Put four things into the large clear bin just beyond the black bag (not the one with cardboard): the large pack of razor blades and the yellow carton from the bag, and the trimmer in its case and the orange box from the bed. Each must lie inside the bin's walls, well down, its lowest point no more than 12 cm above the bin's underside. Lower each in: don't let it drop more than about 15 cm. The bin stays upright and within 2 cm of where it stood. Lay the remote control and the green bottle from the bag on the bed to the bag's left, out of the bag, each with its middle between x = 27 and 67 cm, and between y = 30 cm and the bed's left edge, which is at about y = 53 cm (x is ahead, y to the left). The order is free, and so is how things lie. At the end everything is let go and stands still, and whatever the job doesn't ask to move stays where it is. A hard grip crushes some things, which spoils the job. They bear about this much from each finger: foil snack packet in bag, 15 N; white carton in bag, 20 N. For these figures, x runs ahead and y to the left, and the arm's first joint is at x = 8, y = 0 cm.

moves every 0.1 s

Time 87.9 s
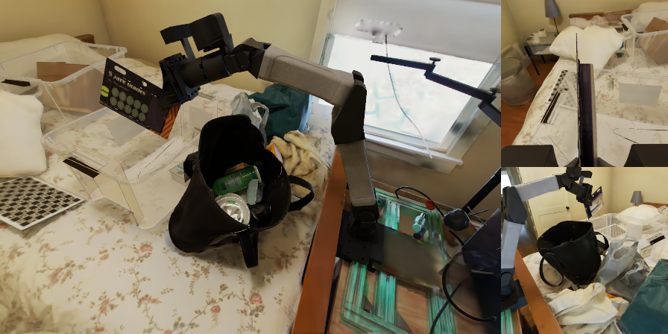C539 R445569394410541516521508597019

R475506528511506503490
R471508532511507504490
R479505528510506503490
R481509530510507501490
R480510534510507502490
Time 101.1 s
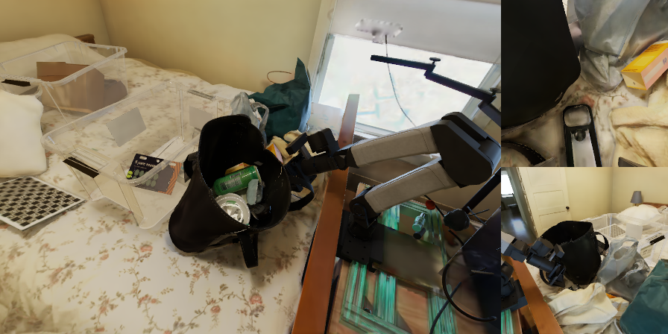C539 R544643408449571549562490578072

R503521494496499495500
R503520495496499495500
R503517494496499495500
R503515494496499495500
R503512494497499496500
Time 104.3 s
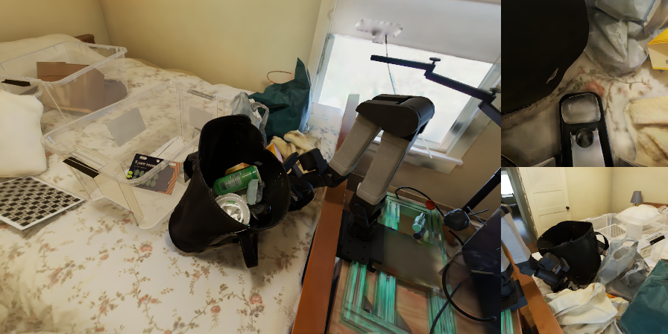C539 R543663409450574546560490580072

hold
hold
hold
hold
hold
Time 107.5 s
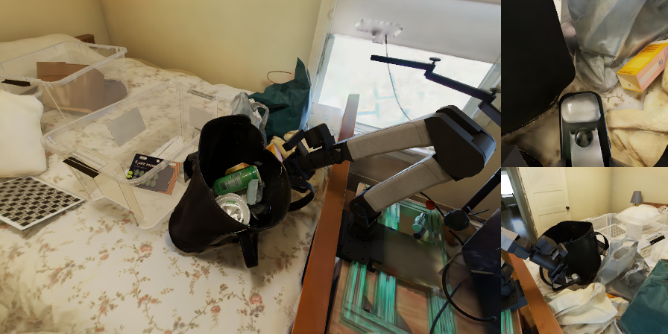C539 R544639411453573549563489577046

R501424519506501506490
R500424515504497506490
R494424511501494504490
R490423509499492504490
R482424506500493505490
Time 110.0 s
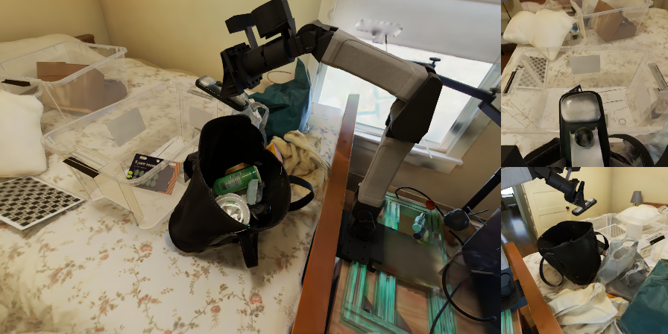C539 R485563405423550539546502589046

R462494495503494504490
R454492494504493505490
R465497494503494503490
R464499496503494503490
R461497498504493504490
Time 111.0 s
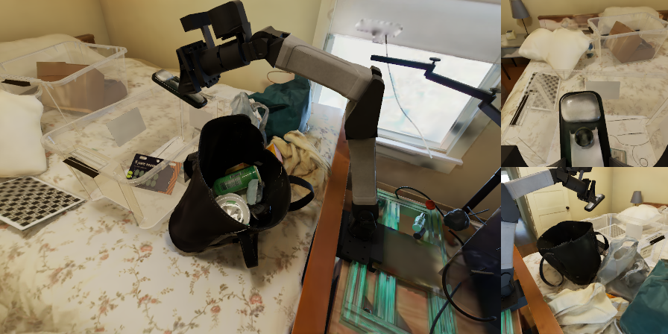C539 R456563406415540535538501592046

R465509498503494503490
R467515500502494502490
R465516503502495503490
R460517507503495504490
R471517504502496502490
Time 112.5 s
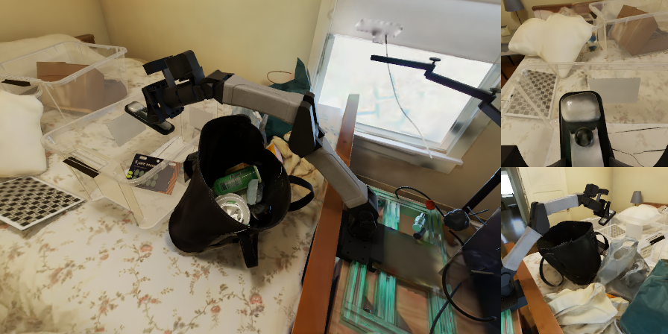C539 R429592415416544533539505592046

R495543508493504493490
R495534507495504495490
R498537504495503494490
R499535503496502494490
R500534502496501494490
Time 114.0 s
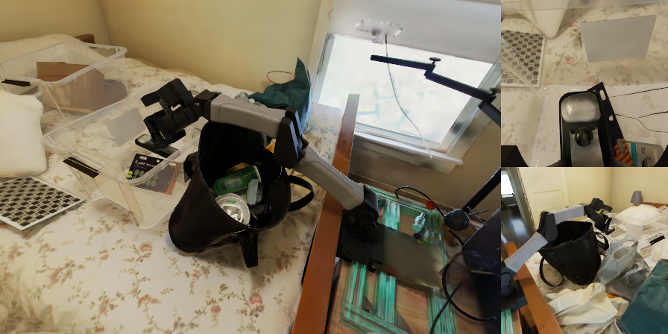C539 R430617415428562531544507589046

R500515500
R501512499
R500508500
R500507500
R500507500
R500507500
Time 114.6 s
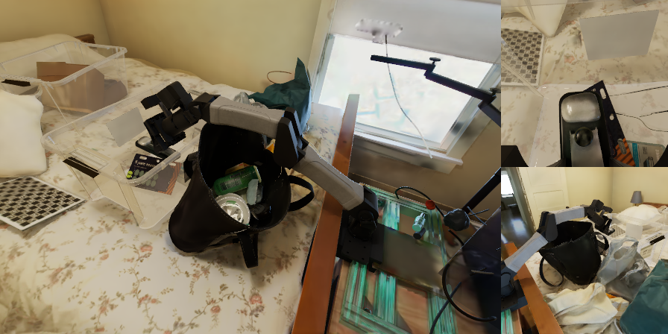C539 R430619415429563530544507589046

R501506499
R500503500
R500503500
R500502500
R500502500
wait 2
R500501501500500499522
R500501501500500499522
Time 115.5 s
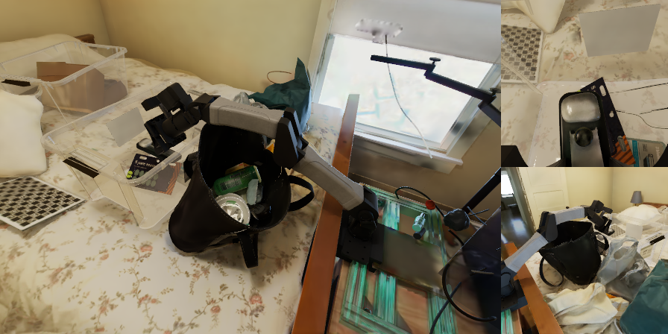C539 R431620415429564530545507589056

R499500501501500500522
hold
hold
R501503499
R501503499
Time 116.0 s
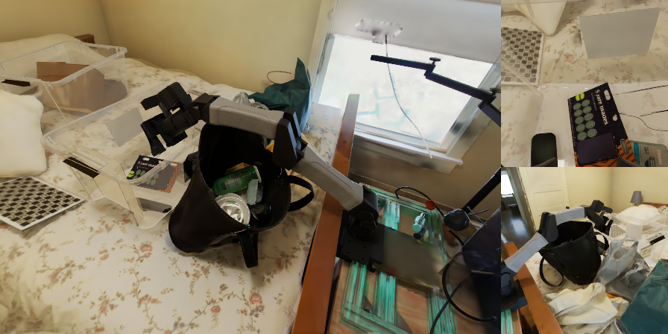C539 R430619415429563530545507589069

R500492500501499502500
R499482500502499504500
R498467502504499508500
R497445503506499512500
R501420506509498516500
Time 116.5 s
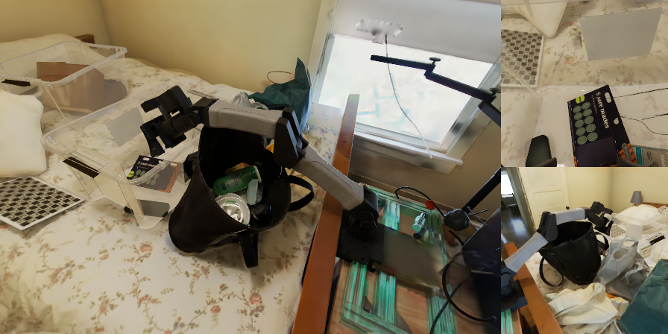C539 R428619416426560531544507590069

R503423505508498514500
R508415506510498515500
R520417503510496512500
R533421498509495508500
R547427492507496503500
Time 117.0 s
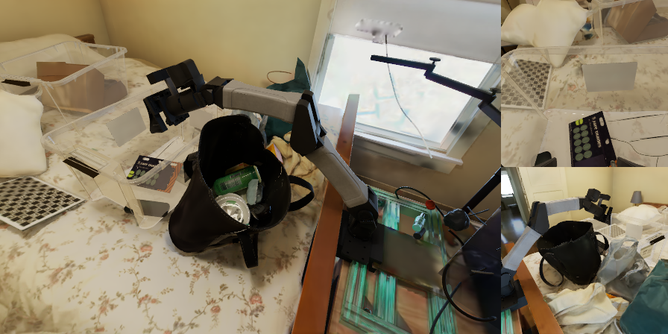C539 R433596417419548534541504591069

R555430489506496501500
R555440489504498499500
R550450492503499499500
R546461494502500499500
R533475496
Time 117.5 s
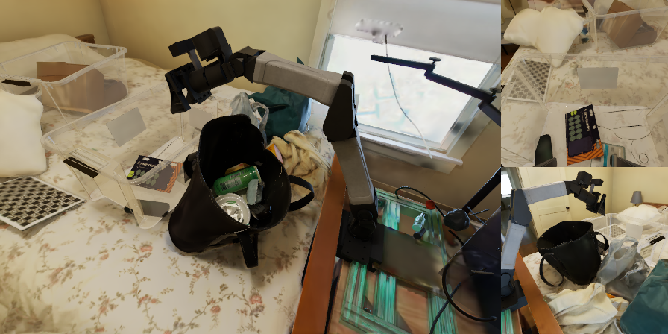C539 R452579415420549535541501591069

R534479498501501499500
R540480500500502498500
R549478501500503497500
R537473501
R537472503501502502500
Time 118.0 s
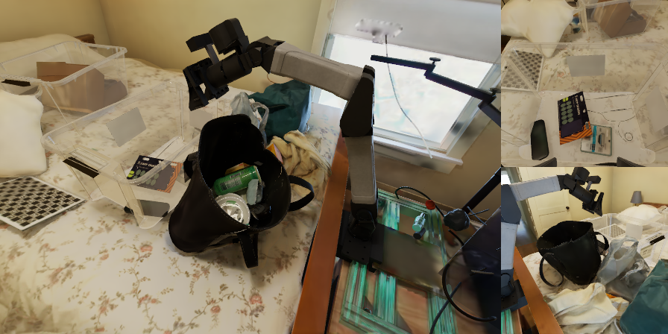C539 R464576416425554538545500590069

R541479504500503500500
R549485506499504498500
R536486504
R536485504500503500500
R539487505499503499500
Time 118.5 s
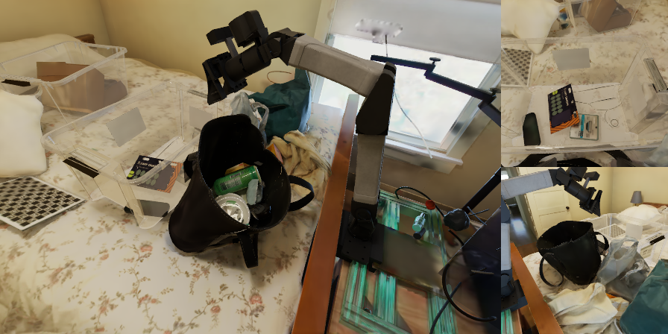C539 R478574420429558541551500586069

R546490509498504498500
R535488507500503500500
R534489507500503500500
R537493506499504498500
R543496510498505497500
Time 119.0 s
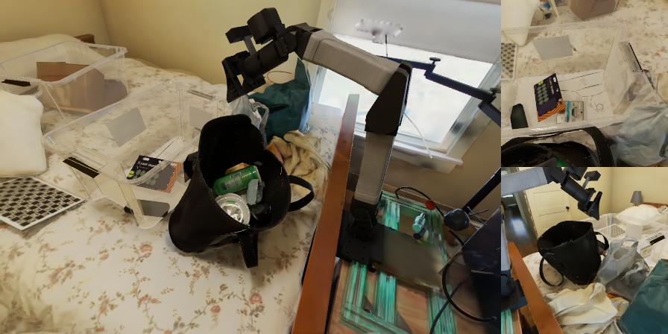C539 R492574426436563545558501582069

R533494508499504499500
R532495508500505500500
R534499507500506500500
R541503511500509499500
R531498508501506500500
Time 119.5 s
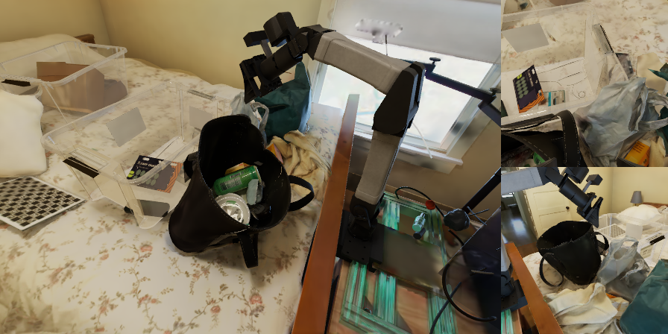C539 R505577433444567549567501574069

R529501508502508501500
R530506509503510501500
R537513512502513499500
R529507509502511500500
R527510509502512499500
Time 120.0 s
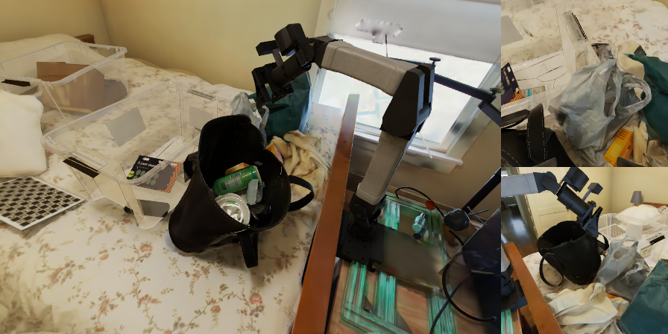C539 R515584438452568555575499566069

R527514509503513499500
R532520512503516499500
R526513508502513499500
R523516508503513498500
R519519509505514498500
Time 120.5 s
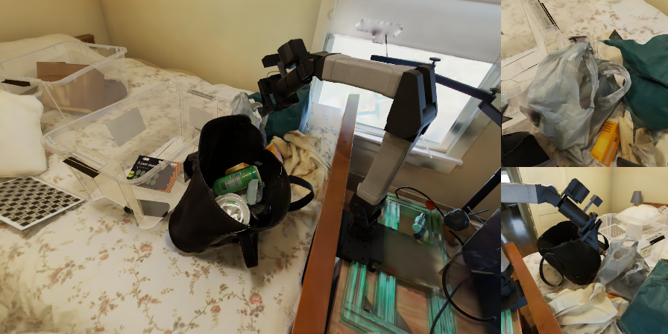C539 R522594443462568563584495555069

R522528510504516496500
R521534508504517494500
R515535508505516494500
R512541506504515492500
R508532502502511493500
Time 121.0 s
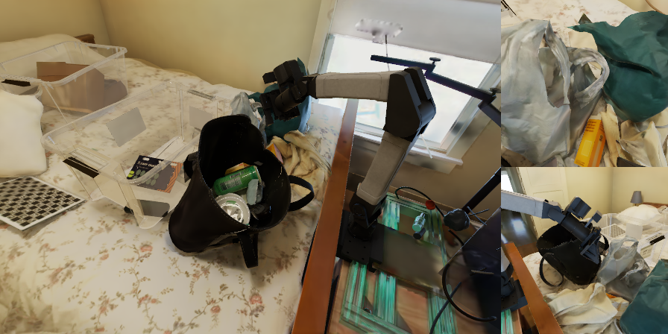C539 R527607448479566572591487538069

R505537498502511492500
R503537498506512493500
R503541497507513492500
R507546492504512491500
R508542492503510492500
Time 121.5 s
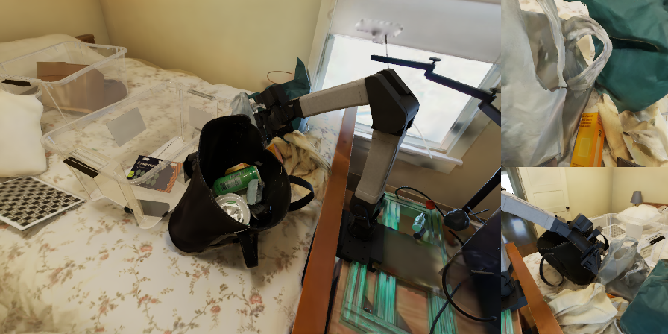C539 R526623448493562578594477526069

R508534492503508494500
R506525493502506495500
R505520495501504497500
R504517498501503498500
R504516499
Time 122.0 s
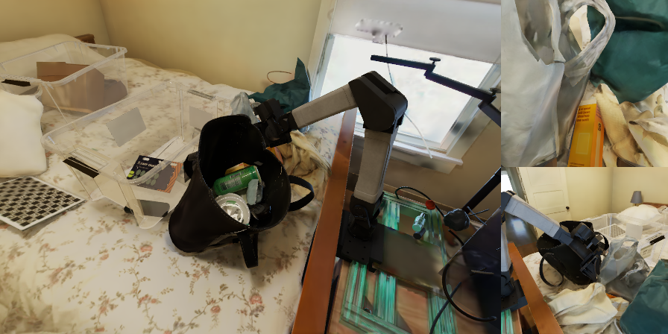C539 R528631448500560580594473520069

R505516498
R505515498
R505514498500501499500
R505514498
R506514498
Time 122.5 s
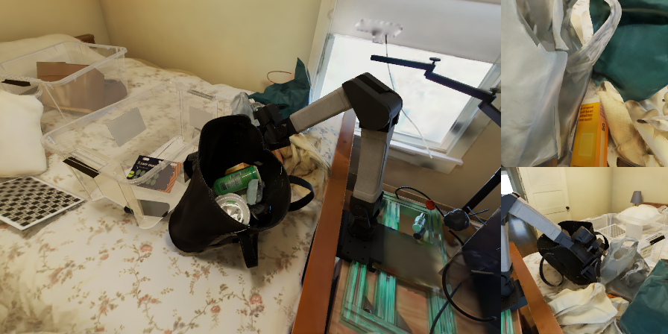C539 R527635448500559580594473520069

R507511498
R507508498
R506506498
R506505498
R506505498
R506505498
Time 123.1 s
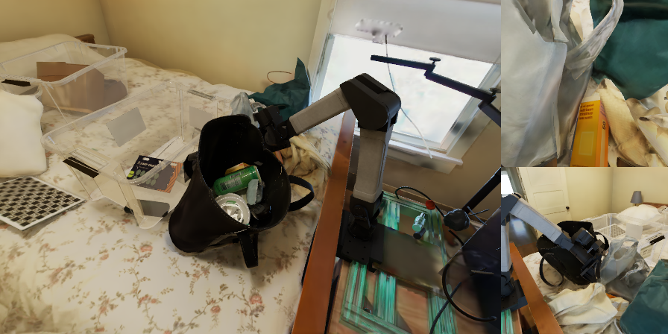C539 R528636448500560580594473520069

R505504498
R503502499
hold
hold
hold
R503508502501500500500
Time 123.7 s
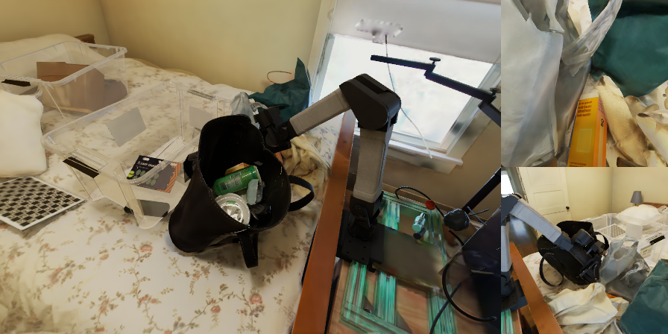C539 R529637448501560580594472519069

R505517504
R509525503500501499500
R509527501
R507522501
R503512501
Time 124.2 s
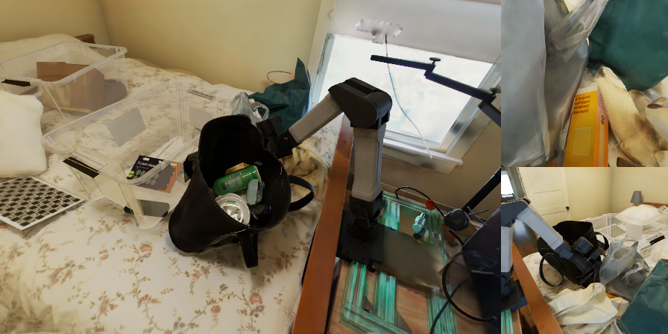C539 R532646449503559581594472517069

R502509501
R500509501
R500510501
R501512500
R500511500
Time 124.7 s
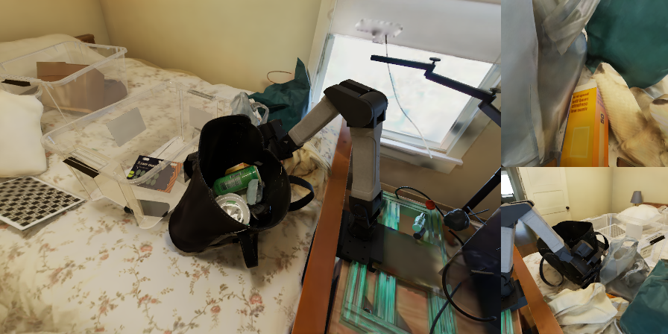C539 R533649450503558581594472516069

R500510500
R500509500
R500507499
R499506498498498500500
R499505498
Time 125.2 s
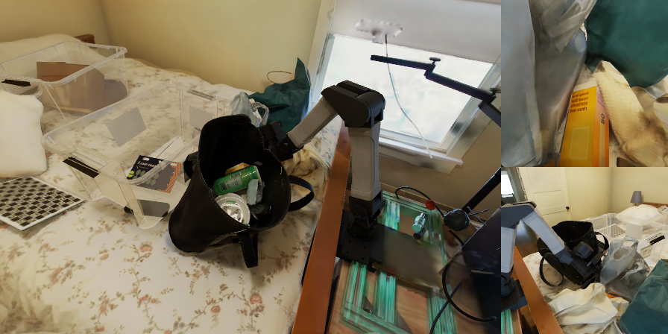C539 R533650451503557582594471516069

R498505498498498500500
R498505498498498500500
R499504499
R499503499
R500502499
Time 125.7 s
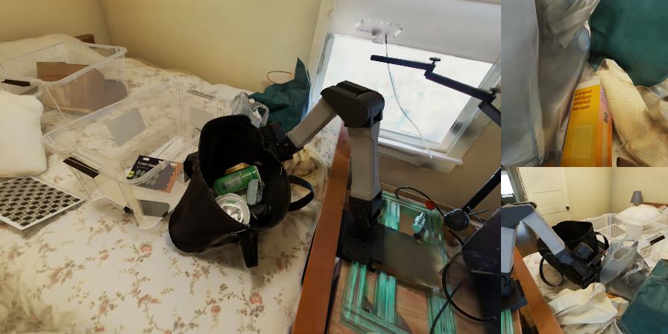C539 R533651451502559581594472518069

hold
hold
hold
R500500500500501500460
R500500500500501500460
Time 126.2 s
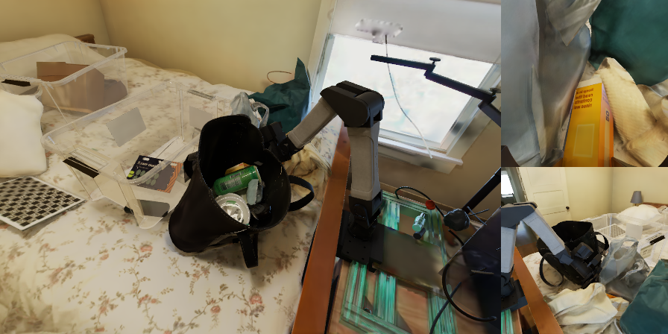C539 R533652450502559581594472519054

R500499501500500500460
R500499501500500500460
R500499501500500500460
R500499501500500500460
hold
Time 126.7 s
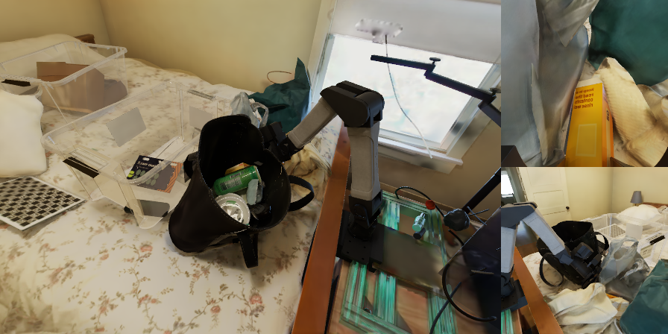C539 R533652450502559581594472519047

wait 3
R499491499
R498483498501501501490
R497473497
R494465496503500503490
R491460494503499506460
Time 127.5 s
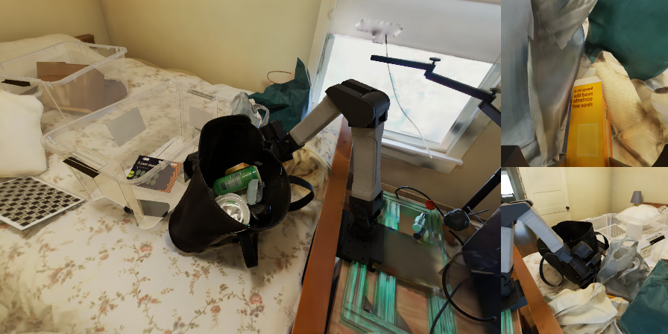C539 R536650447505563578593469520045

R489456492503499508460
R487460496504499508460
R484468501506499508490
R484476503505499507490
R485479502505499506490
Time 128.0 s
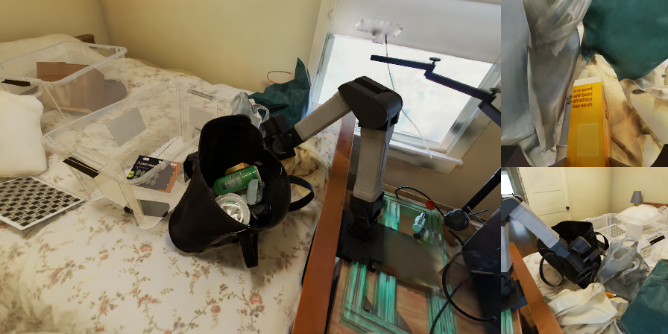C539 R537645445504564577593470520044

R485478503505499506490
R484478504506499506490
R486479504505499506490
R490483505504499505490
R495489505503500503490
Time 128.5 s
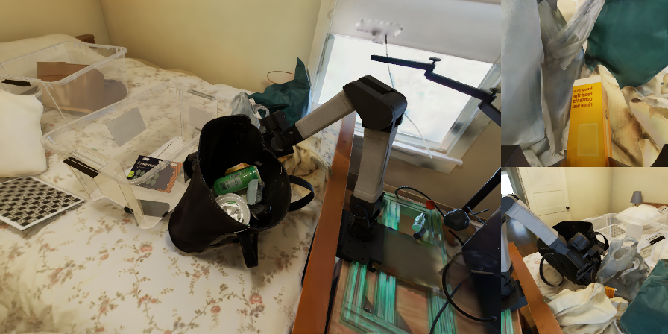C539 R533640446500562579594474520044

R497496503
R499500501
hold
hold
hold
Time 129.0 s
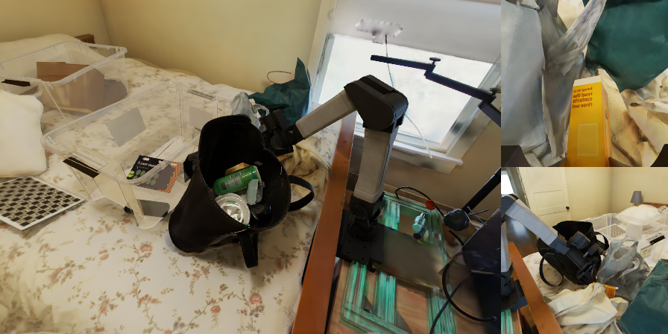C539 R533639446500561579595475520044

hold
R501495492498498500490
R502488484496496501490
R502475475494491502490
R500465470494488505490
R498454472495487507490
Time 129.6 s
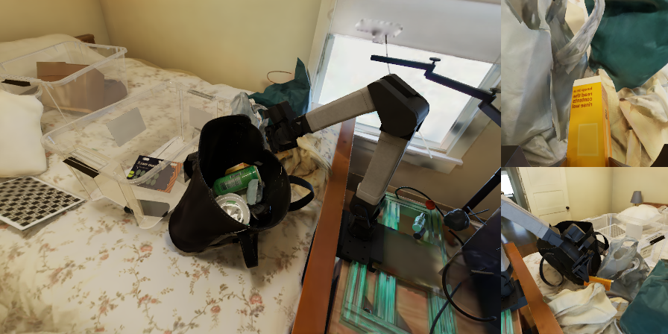C539 R534629439492564576594479527044

R497448475496487507490
R502442480495488506490
R506435485494488507490
R496433494493485506490
R487435504492482505490
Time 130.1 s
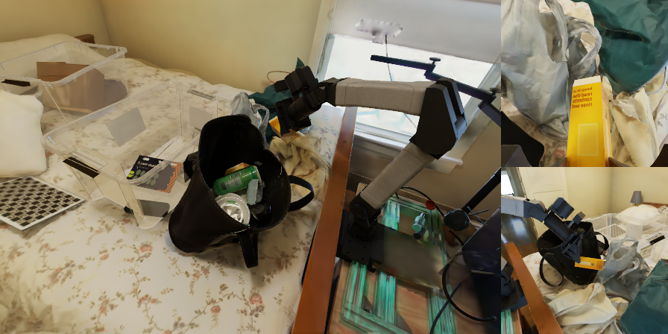C539 R535602432477570568590489541044

R467443508494479506490
R455455508495477505490
R447469503495477503490
R443475499496477503490
R444481495498479503490
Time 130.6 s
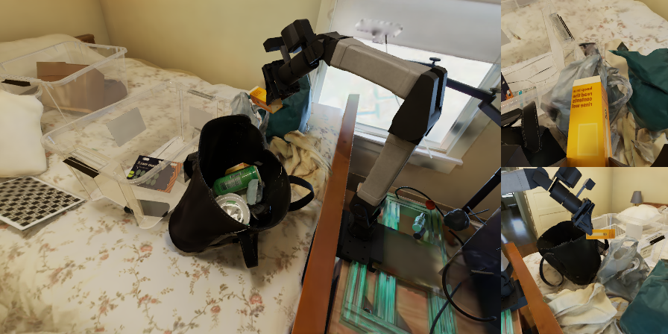C539 R518579435455566559578498562044

R450487493500483502490
R456492494500486501490
R469500496499490499490
R469503497500491499490
R465504497501491500490
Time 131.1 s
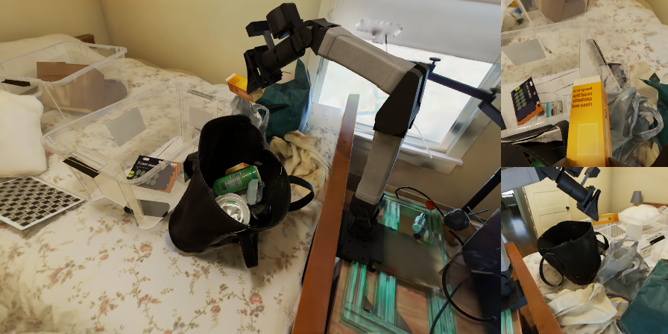C539 R502570433442561554568500573044

R458502496502490501490
R466505497502492501490
R465509497502493500490
R462512496502493500490
R455513495502493500490
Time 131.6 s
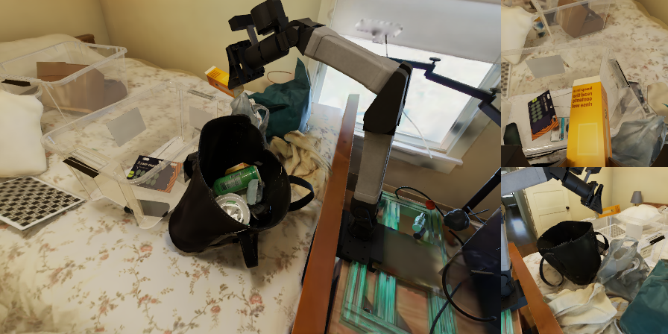C539 R487567430433554551561501580043

R466517496501495498490
R466519498501496499490
R463520500502496500490
R457521500502496500490
R467523499501497497490
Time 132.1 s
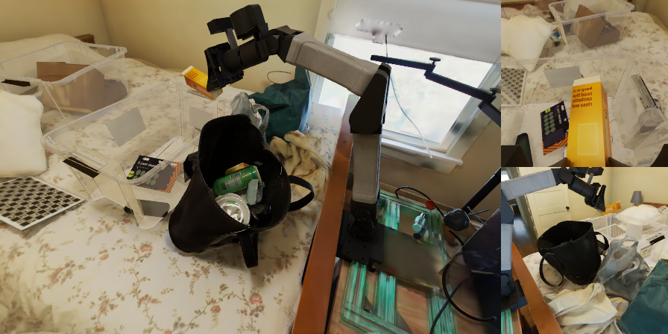C539 R472569427426548547554501584043

R467527501500497497490
R464527504501498499490
R458527505501497500490
R468529502
R468534503499498498490
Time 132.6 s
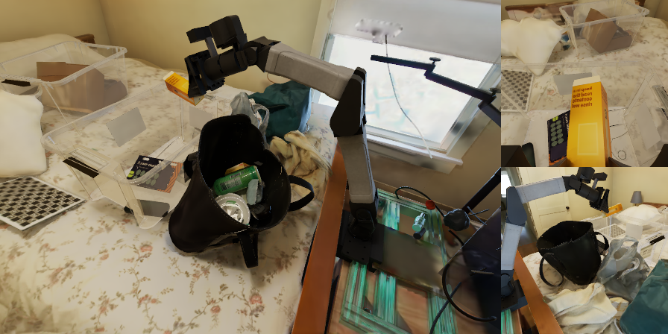C539 R458574426423546544550500587043

R466534504499498500490
R460536505498497501490
R470535503497497499490
R470541502496497498490
R469543502495497498490
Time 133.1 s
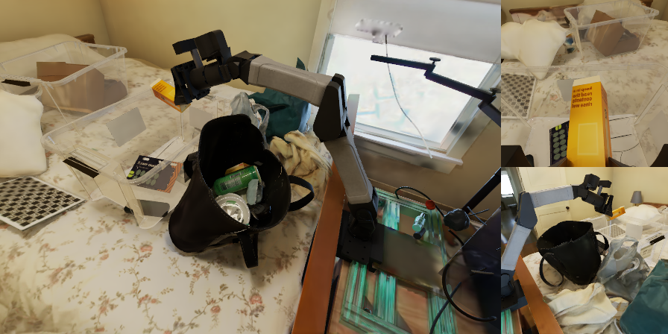C539 R447581428420543543548502588043

R464545502495497499490
R472543499495497498490
R476549496493497496490
R478552495491497494490
R477555495490498494490
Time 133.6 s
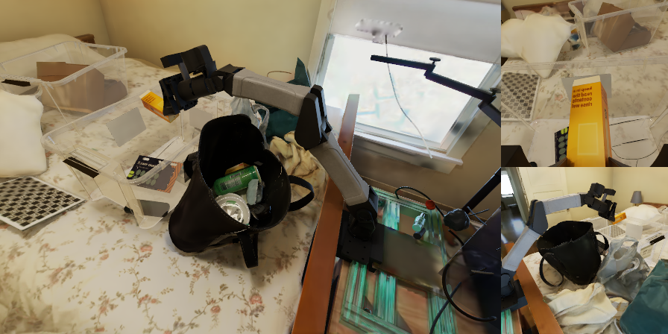C539 R437592428419545539546507588043

R483550494491498494490
R488556491491499492490
R491555489491499491490
R492552489492499491490
R493550490493499491490
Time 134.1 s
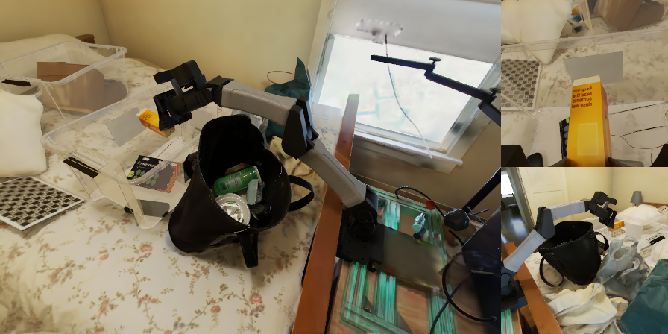C539 R433605425423553535547511588043

R497546491493500491490
R500541492494500492490
R501536493495500493490
R502534493495500493490
R503536493495500492490
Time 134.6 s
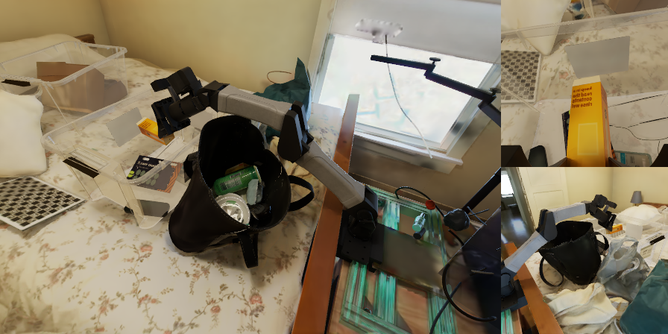C539 R433609423425557532547512587043

R504539493495500491490
R504539493496500491490
R503539494496500491490
R503538495496500492490
R502536497496500493490
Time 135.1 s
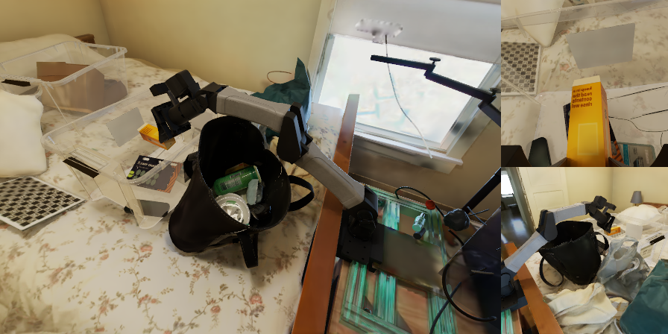C539 R433612421427561531547513587043

R502532499497500494490
R502531499497500494490
R502532499497500494490
R502531499497500494490
R502529500498500494490
R502522499498500495490
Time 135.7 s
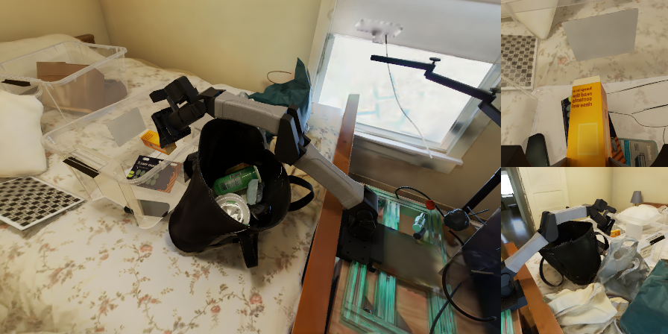C539 R434619421430565529548512587043

R502511500
R499497501
R498486501501500503490
R498486501501500503490
R500491501
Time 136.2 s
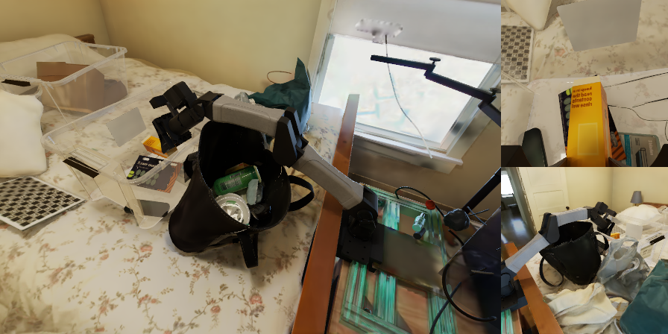C539 R434622420431567529548512587043

R500492500
R500492500
R500493500
R500493500
R500493500
R500494500
R500495500
R500495500
R501497500
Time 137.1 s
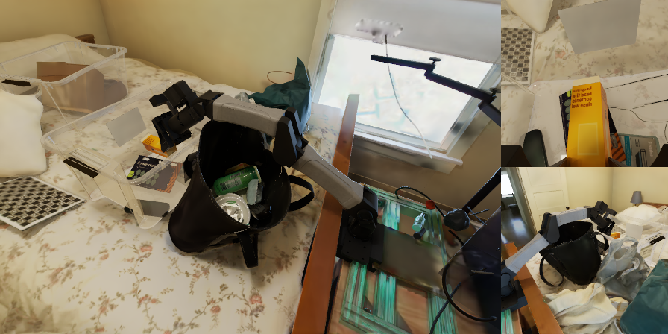C539 R434621421431566529548512587043

R501497500
R501498500
R501498500500500500532
R501498500500500500532
R501498500500500500530
R501498500500500500509
